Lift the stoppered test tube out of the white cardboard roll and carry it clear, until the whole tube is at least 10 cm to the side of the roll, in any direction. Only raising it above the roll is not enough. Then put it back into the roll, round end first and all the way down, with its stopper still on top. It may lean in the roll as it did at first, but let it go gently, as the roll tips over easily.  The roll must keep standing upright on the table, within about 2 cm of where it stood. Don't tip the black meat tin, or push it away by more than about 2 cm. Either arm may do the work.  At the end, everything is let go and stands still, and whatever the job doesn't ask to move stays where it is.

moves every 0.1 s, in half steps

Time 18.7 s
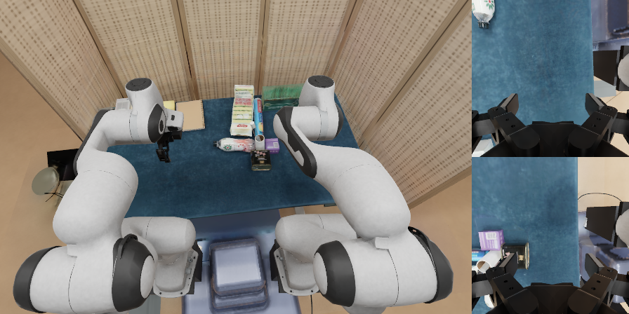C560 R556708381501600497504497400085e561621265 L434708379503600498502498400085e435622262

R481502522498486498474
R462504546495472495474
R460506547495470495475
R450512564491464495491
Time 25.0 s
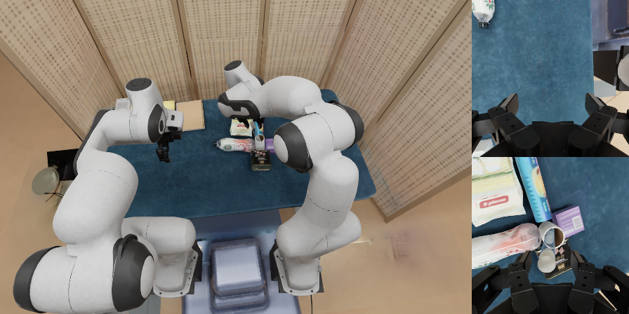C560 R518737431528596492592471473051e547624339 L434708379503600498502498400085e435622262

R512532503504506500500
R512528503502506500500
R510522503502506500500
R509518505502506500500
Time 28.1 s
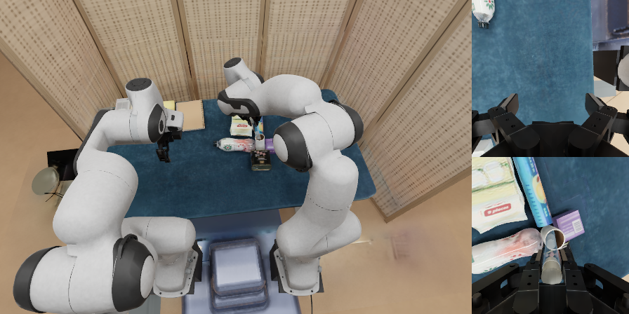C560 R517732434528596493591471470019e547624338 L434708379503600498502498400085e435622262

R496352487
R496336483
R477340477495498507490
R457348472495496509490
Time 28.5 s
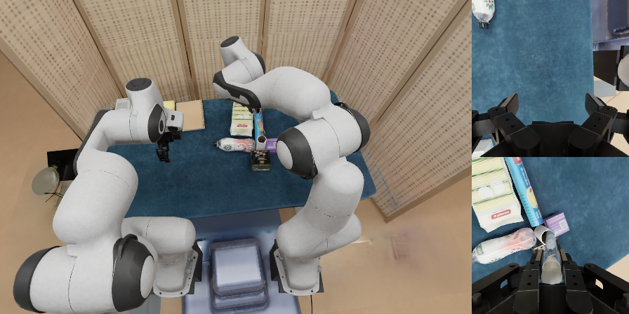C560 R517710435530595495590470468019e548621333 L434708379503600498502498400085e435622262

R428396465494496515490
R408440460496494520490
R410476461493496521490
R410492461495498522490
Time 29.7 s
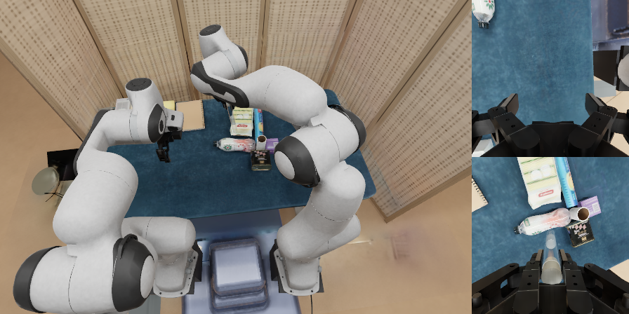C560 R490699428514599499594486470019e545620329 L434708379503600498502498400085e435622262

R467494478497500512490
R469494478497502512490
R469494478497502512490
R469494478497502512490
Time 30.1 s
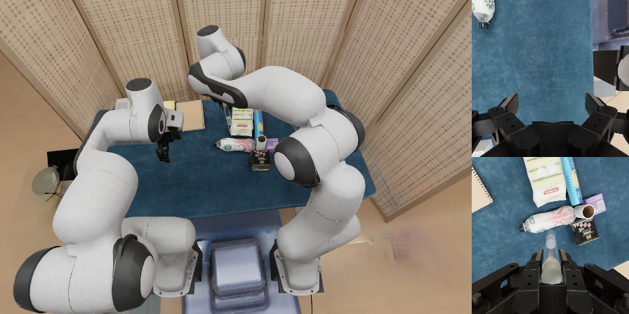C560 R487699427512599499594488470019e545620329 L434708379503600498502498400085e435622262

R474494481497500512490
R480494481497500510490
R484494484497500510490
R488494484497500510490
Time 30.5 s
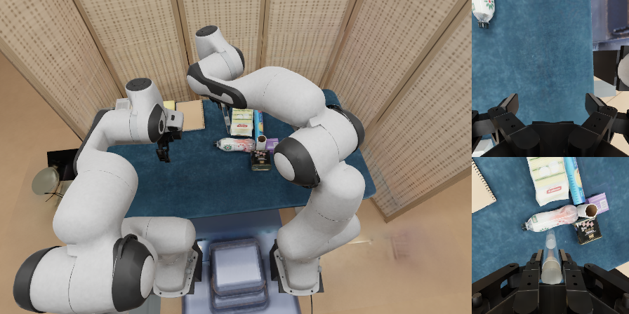C560 R485699427511599499595489470019e545620329 L434708379503600498502498400085e435622262

R488496482497500510490
R488496482495500509490
R494496485497500506490
R500496488
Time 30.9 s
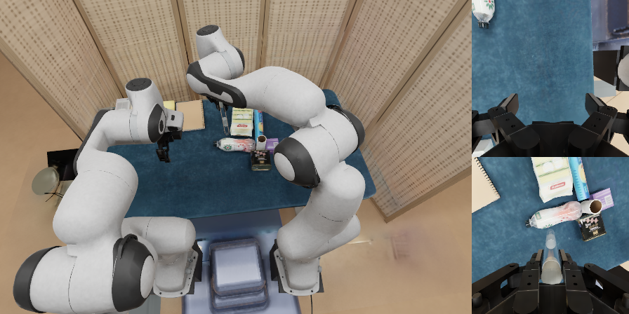C560 R483699426508600498595492469019e545620328 L434708379503600498502498400085e435622262

R503496490
R505498493
R504500497
hold
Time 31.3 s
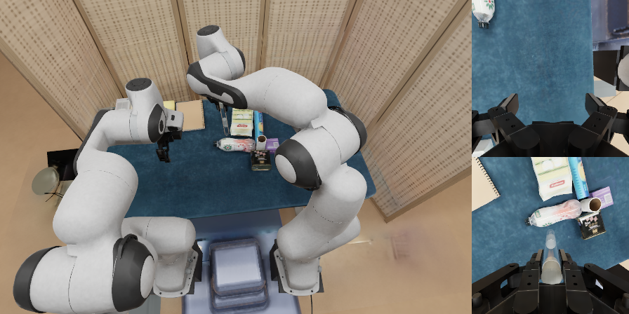C560 R484698424508600498595492469019e545619327 L434708379503600498502498400085e435622262

hold
hold
hold
hold
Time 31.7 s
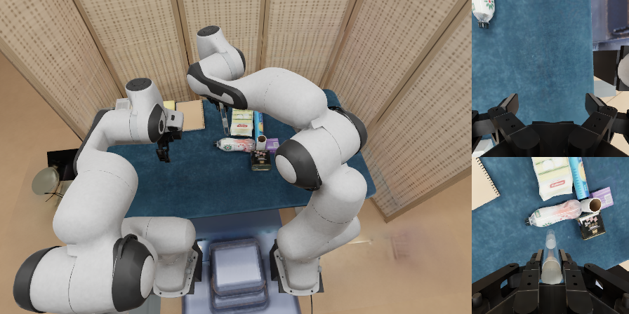C560 R484698425508600498595492470019e546619327 L434708379503600498502498400085e435622262

hold
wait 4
R528500505
R557500509
R585500511
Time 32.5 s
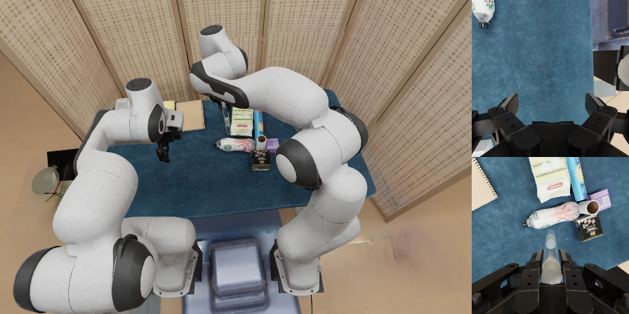C560 R488699426508600498595492470019e546619327 L434708379503600498502498400085e435622262

R574498505
R579498500
R579500498
R587504499
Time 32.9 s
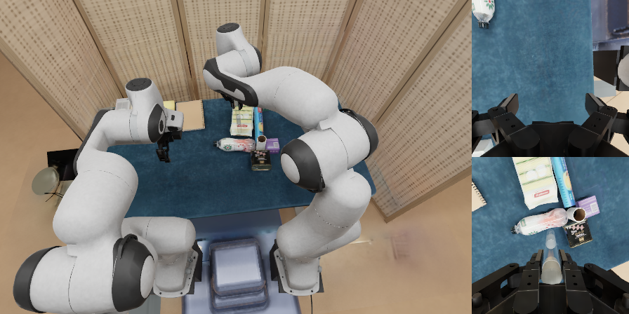C560 R500699428508600498595492470019e549618324 L434708379503600498502498400085e435622262

R567504496
R571510497
R573514497
R579516500
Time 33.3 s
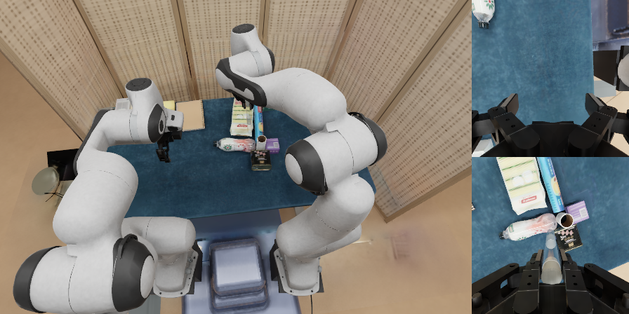C560 R511700430508600498595492470019e552617322 L434708379503600498502498400085e435622262

R567514498
R553520497
R539526495
R527528493
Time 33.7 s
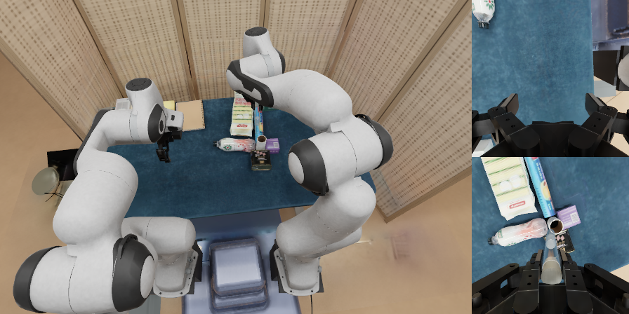C560 R519703431508600498595492469019e553616321 L434708379503600498502498400085e435622262

R523528493
R521522493
R519516494
R517512496
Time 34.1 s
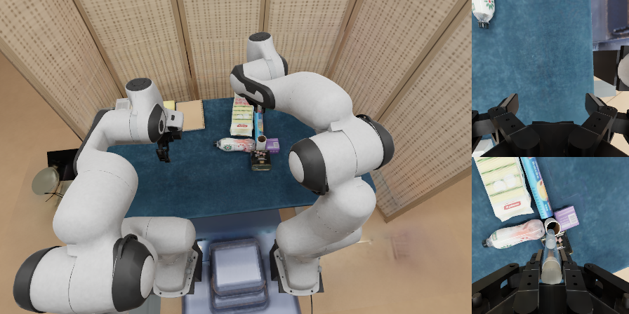C560 R522708431508600497595492469019e554616321 L434708379503600498502498400085e435622262

R515510496
R515512496
R515512496
R511508495
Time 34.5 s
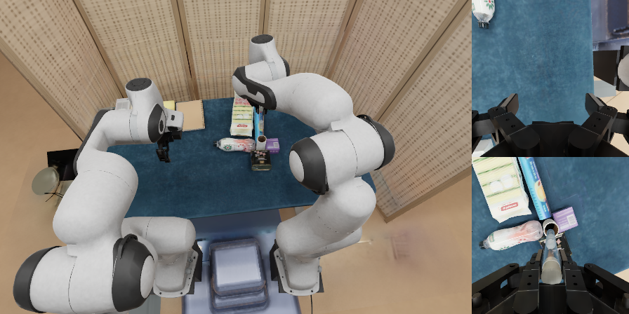C560 R524710431507600498595492469019e554616321 L434708379503600498502498400085e435622262

R509502495
R504498497
R502498496
R502498496
R502498496
R502498496
R502498496
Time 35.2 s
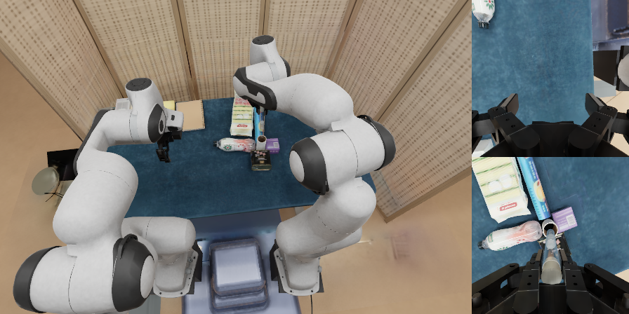C560 R525710430507600498595492469019e554616321 L434708379503600498502498400085e435622262

hold
hold
hold
hold
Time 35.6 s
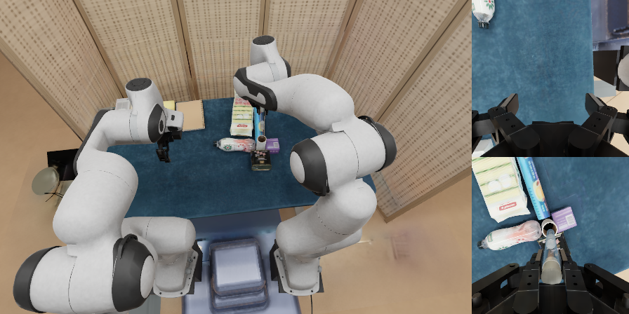C560 R525710430507600498595492469019e554616320 L434708379503600498502498400085e435622262

hold
hold
R500524500
R500548500
R500576500
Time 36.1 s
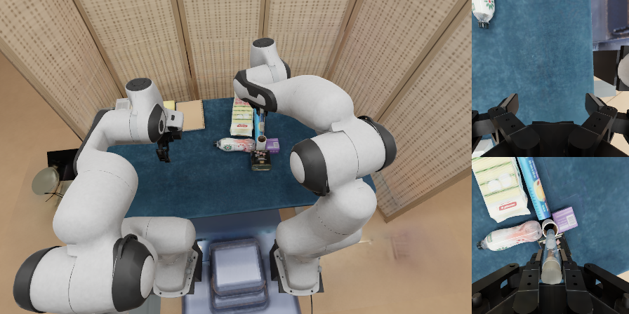C560 R525713430507600499595493470019e554616320 L434708379503600498502498400085e435622262

R500594500
R500582504
R499584510
R498578514
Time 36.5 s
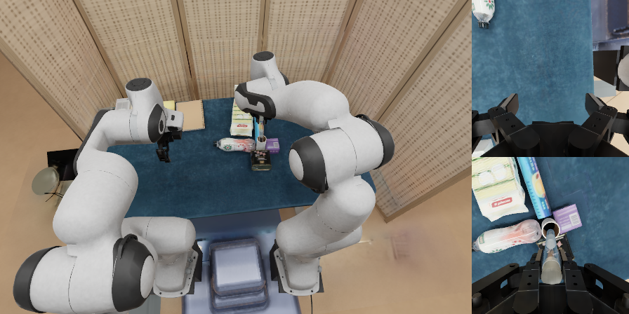C560 R525723428506600499595493470019e554617322 L434708379503600498502498400085e435622262

R500574516
R500564516
R500556516
R500548516
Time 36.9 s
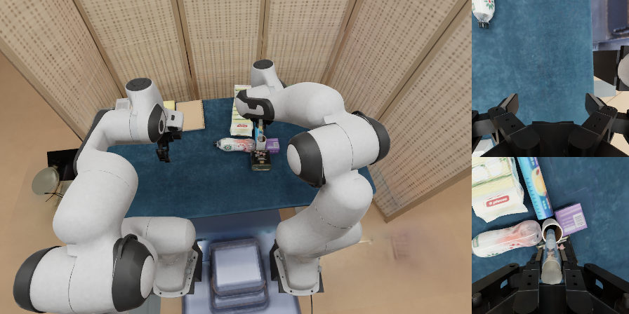C560 R525732428505600498595494470019e553618325 L434708379503600498502498400085e435622262

R500542516
R502538516
R502536514
R502534514501502494490
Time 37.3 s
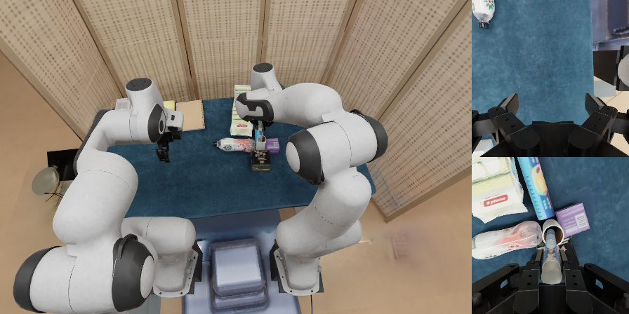C560 R525735428505600498595495471019e553618327 L434708379503600498502498400085e435622262

R502536514501502494490
R502534516501502494490
R502530516499502494490
R502524516499504494490
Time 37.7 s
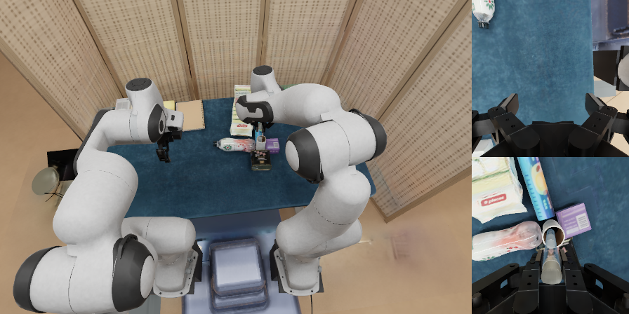C560 R525737428505600498596495471019e553619328 L434708379503600498502498400085e435622262

R502520516499504494490
R502518516501504494490
R502516516501504494490
R502516516501504494490
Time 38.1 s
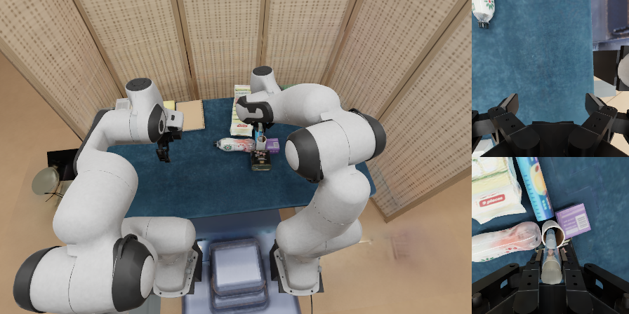C560 R525738428506600498595494470019e553619329 L434708379503600498502498400085e435622262

R500516516
R496510514
R494504513
R495502505
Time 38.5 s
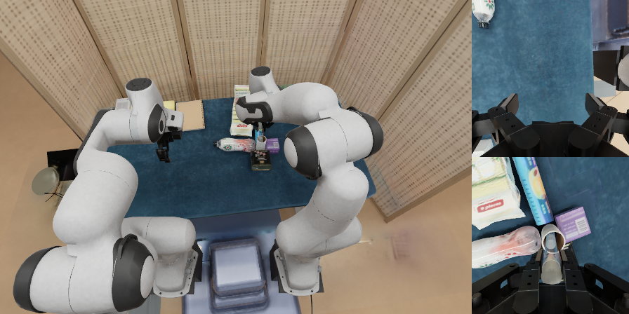C560 R525739430508600499595493469019e553620331 L434708379503600498502498400085e435622262

R498502500
R499502496
R499502494
R499502494
R499502494
R499502494
R499502494
R501502494
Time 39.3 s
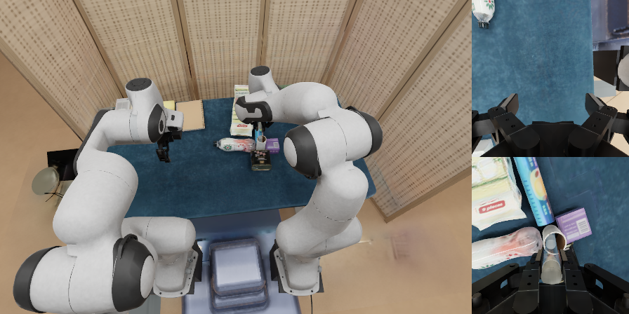C560 R525739430508600499595492469019e552620331 L434708379503600498502498400085e435622262

R500502496
R502502496
R502502496
R502502496
R502502496498500500532
R502502498498500500532
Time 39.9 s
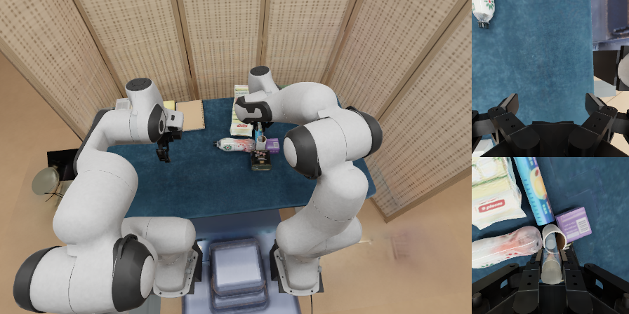C560 R525740430508600498595492469024e552620331 L434708379503600498502498400085e435622262

R502502498500500500532
R500500502502500502522
R499492506504500502509
R499486508
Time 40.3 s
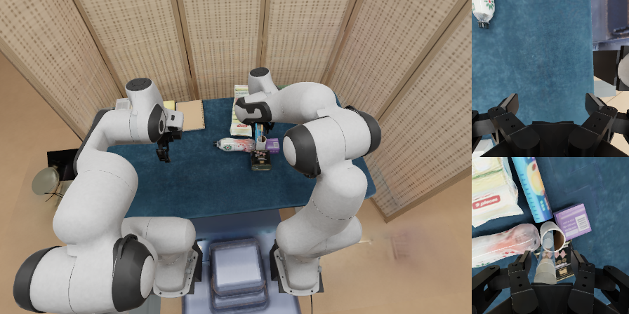C560 R525741429509600496595491470051e552621332 L434708379503600498502498400085e435622262

R499486508
R499486508
R500488504
R500490500
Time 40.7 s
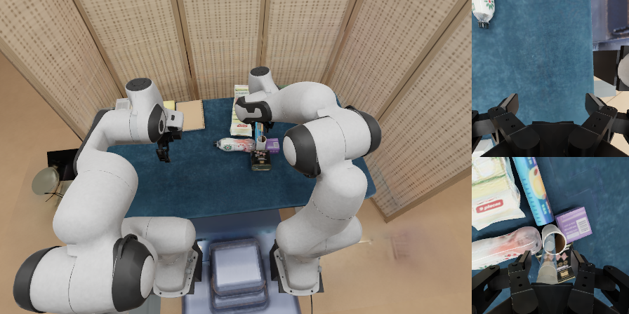C560 R525741430508600498595492469051e552620332 L434708379503600498502498400085e435622262

R500492496
R500494496
R499482494500500500534
R499470494498500500534
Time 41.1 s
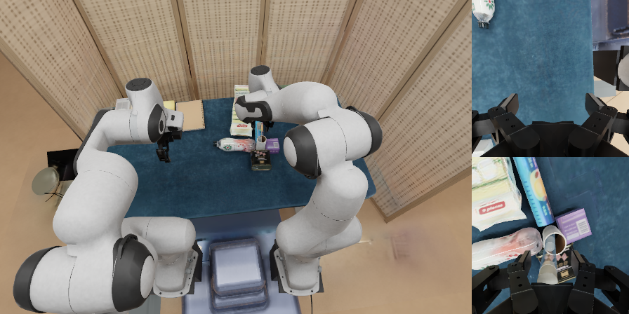C560 R525739431508600499595492469052e552620331 L434708379503600498502498400085e435622262

R495440493498500500533
R493412493496500500520
R489384495496498501507
R485370494
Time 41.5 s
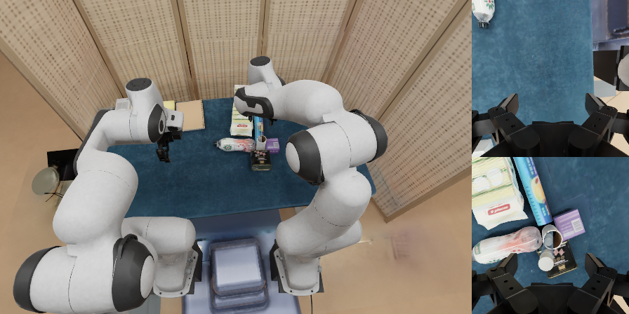C560 R525727431509600500595492468085e553618326 L434708379503600498502498400085e435622262

R487404494
R489446493
R493486493494498501500
R493508493494498501500
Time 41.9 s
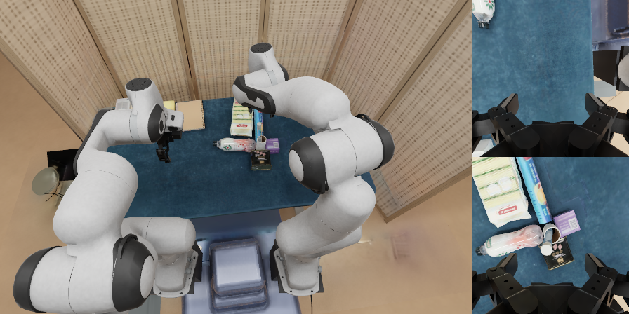C560 R524716431508600501595492468085e554617321 L434708379503600498502498400085e435622262

R493514493494498501500
R492512497494498501500
R494510499
R496508503
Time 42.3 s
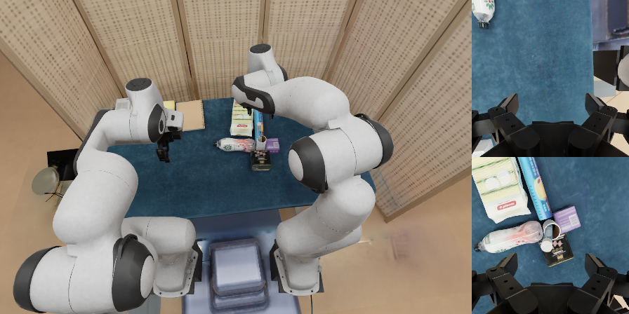C560 R524717430508600498595492469085e554617322 L434708379503600498502498400085e435622262

R499504506
R499500508
R501496508
R501496506
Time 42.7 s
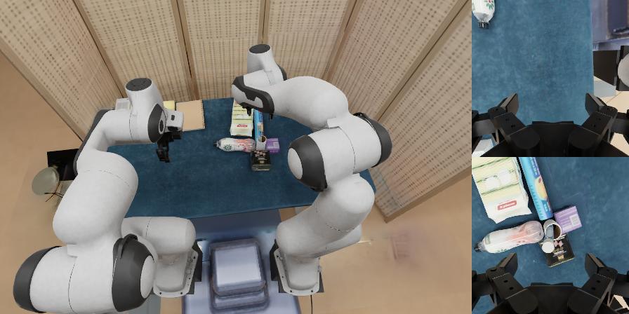C560 R523718430508600498595492470085e553617323 L434708379503600498502498400085e435622262

R502496502
hold
hold
hold
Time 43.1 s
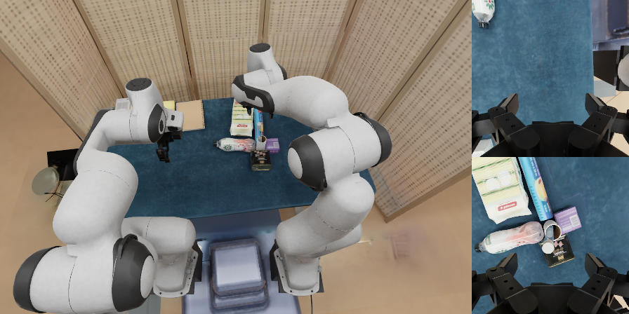C560 R523717431508600498595492469085e553617323 L434708379503600498502498400085e435622262

hold
hold
hold
hold
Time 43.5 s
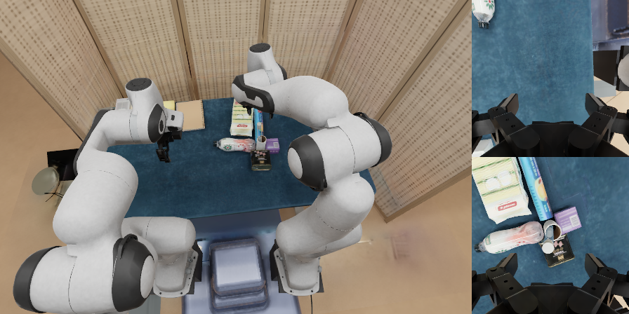C560 R523717431508600498595492469085e553617323 L434708379503600498502498400085e435622262

hold
hold
hold
hold
